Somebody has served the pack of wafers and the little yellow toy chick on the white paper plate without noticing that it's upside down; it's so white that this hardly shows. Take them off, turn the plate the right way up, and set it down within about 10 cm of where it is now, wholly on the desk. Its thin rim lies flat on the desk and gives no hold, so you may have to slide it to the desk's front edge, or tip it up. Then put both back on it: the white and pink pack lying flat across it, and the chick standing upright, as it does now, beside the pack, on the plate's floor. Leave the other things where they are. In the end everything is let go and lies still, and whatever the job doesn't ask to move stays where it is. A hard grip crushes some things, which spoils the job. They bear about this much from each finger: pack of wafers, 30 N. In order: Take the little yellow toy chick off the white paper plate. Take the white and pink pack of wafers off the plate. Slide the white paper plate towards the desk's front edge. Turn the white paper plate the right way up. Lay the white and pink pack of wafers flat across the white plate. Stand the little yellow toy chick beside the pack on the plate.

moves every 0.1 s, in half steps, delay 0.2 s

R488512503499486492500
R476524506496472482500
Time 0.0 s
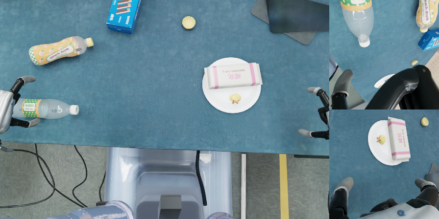C579 R592667280456579542505456590100e618595210 L407667288556576534501458591101e380594223

R463540509495456470488
R455548510495444464488
R451552513492440461487
R449554513492440461492
R451552513494440460489
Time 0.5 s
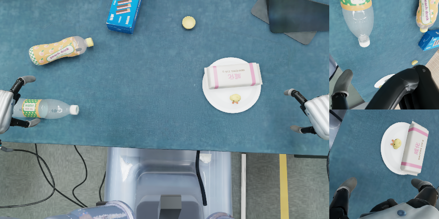C579 R582676283465591522459464584085e616594221 L407667288556576534501458591101e380594223

R453554512494440460492
R451554513493440463489
R453552512493440463492
R463540509495454470494
R474530506498468478500
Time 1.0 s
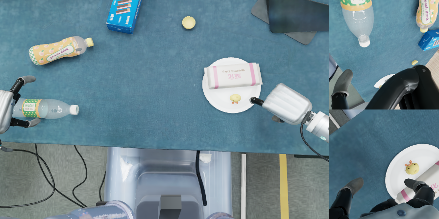C579 R569690286492600504413491549066e610592239 L407667288556576534501458591101e380594223

R490518501499484488500
R496506500500496496500
hold
hold
hold
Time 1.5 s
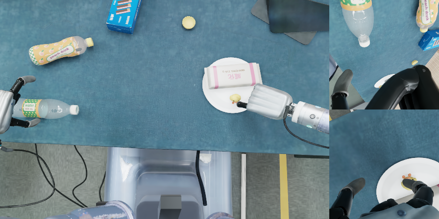C579 R566693287501600503407500536063e604591247 L407667288556576534501458591101e380594223

hold
R482508522
R464516543
R449524559
R447530561500498500500
R467536537
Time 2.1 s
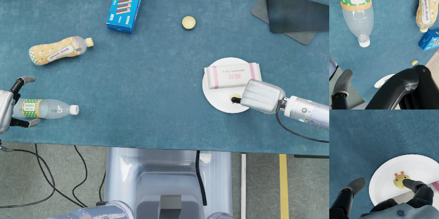C579 R559697296501600503407500536063e601595251 L407667288556576534501458591101e380594223

R487540515
R500536500
R500526496
R500514496
R500506496
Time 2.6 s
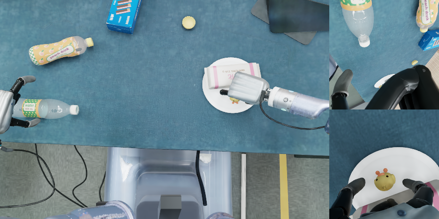C579 R556704299501600503407500536063e596603254 L407667288556576534501458591101e380594223

R500506496
R502506496
R502504496
R502504496
R502504496
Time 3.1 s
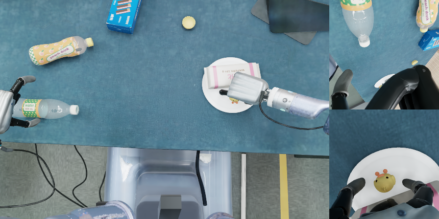C579 R556704300501600504407499536063e596604253 L407667288556576534501458591101e380594223

R502504496
R502504496
R502504496
R502504496
R502504496
R502504496
R502496498
R502490498
R502492498500500498460
R500494502500500500460
R497492508502500502475
R497490510504498502478
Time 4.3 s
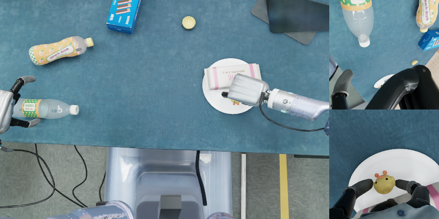C579 R556705298502600501407501536033e596603253 L407667288556576534501458591101e380594223

R495490509504498502478
R495490509502500502478
R474472500502510502490
R455452492502520502490
R420462479498538502490
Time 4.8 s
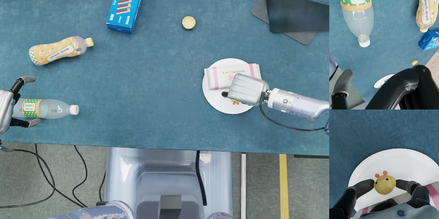C579 R555703298502600504407501538033e598601252 L407667288556576534501458591101e380594223

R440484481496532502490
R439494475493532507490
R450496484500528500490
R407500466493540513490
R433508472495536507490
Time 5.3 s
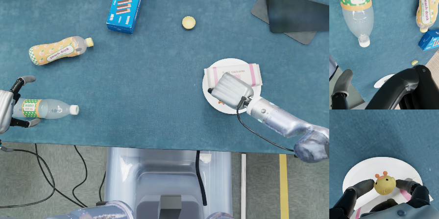C579 R537697295504600506422500562032e600604247 L407667288556576534501458591101e380594223

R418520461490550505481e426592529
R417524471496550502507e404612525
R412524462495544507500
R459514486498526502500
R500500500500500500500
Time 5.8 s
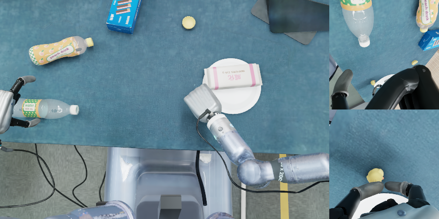C579 R520701288503600502449500586001e590621248 L407667288556576534501458591101e380594223

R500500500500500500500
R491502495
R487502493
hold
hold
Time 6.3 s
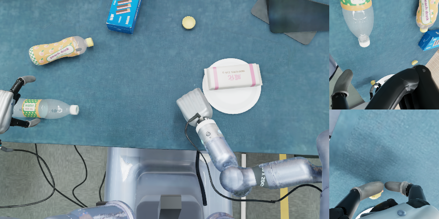C579 R517702287501600501451500587001e585627248 L407667288556576534501458591101e380594223

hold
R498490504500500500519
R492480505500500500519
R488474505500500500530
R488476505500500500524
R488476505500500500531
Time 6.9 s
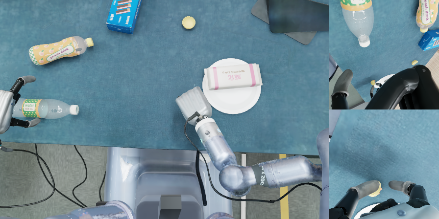C579 R515699287502600501451500587025e584626249 L407667288556576534501458591101e380594223

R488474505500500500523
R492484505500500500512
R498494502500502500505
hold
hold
